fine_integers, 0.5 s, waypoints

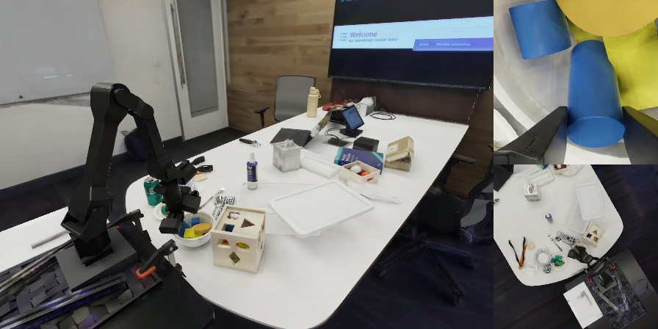R 276 88 68, 18 17 -97, -74 -63 -25, 26. Camera -58 -579 638, 64 63 -45, 69 -72 -2
27599,8832,6754,-26375,12175,-1401,2595

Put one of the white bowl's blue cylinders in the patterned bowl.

27688,8775,10381,-26377,12176,-1396,2198
